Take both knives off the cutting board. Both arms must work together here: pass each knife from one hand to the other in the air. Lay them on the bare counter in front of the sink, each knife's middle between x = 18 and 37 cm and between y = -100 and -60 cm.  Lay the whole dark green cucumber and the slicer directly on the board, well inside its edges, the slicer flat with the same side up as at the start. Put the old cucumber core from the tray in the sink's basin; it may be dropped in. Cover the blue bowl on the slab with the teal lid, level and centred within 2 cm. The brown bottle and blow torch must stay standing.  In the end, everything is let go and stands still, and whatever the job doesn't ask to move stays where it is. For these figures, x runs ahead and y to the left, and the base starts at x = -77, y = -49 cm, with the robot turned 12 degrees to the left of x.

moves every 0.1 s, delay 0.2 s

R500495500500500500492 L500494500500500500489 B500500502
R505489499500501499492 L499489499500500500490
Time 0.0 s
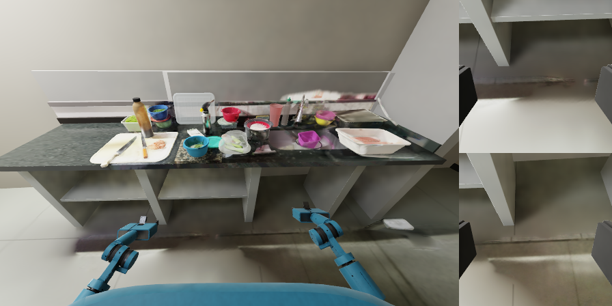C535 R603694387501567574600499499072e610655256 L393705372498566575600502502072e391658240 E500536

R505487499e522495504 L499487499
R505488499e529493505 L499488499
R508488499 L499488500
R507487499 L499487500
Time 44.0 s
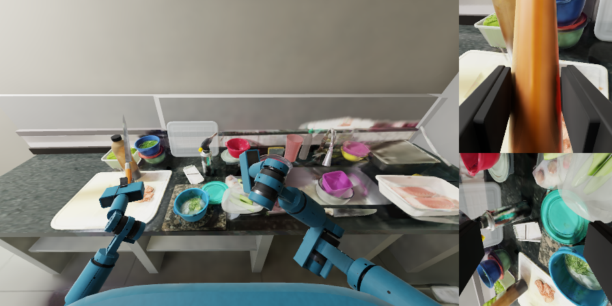C535 R515612373483571569513571430062e576615313 L383638387463532587593510536027e395655260 E500536

L579491521493525509490e509490532
L583488517495526511490e509488532
L585485511496527512490e510487532
L586484505497529513490e511485532
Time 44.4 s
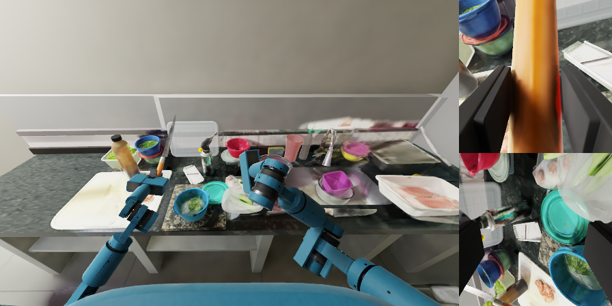C535 R515612373483571569513571430062e576615313 L416636397491539592597525499027e398652273 E500536

L584483499500529514490e510484530
L581483492501528515490e510483529
L577484486502528515490e510482528
L570483482503527514490e510482526
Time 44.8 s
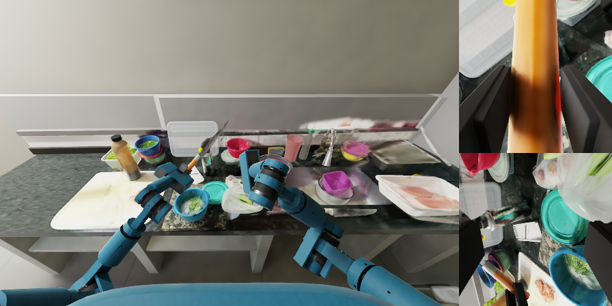C535 R515612373483571569513571430062e576615313 L454630398522544587579545457027e403645286 E500536

L563487479504526514490e509482524
L555488478505524513490e508483521
L546491478504521512490e508484518
L538493480504518510490e507486515
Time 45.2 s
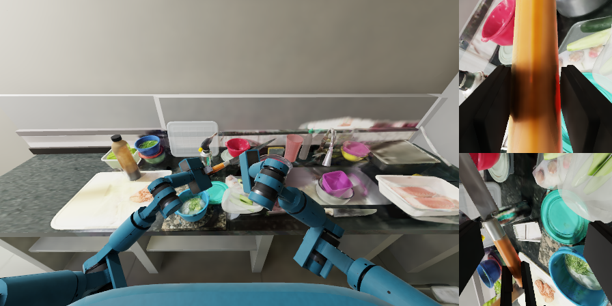C535 R515612373483571569513571430062e576615313 L484625390546548575543562434027e406638297 E500536

L529494483504514508490e505489512
L519496487503510506490e504492508
L511498493502505503490e502495504
L504499498e501498502
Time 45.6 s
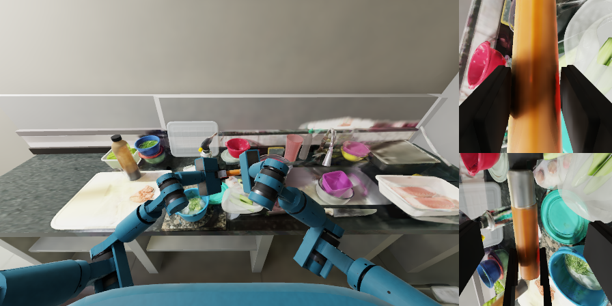C535 R515612373483571569513571430062e576615313 L499622382556552565516570430027e409633303 E500536

hold
hold
hold
hold
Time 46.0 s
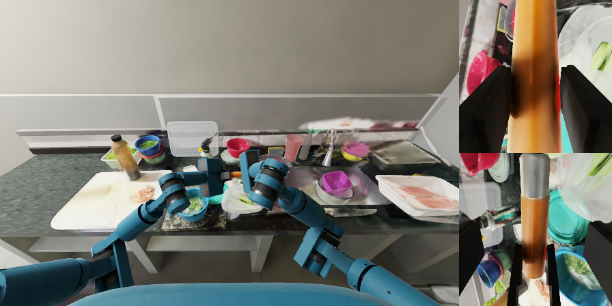C535 R515612373483571569513571430062e576616313 L502622381557552563512571430027e409632304 E500536

R499510510e503505497
R498529529500501501500e509513492
R500534531e510514492
R502518514e506507496
R501504502
hold
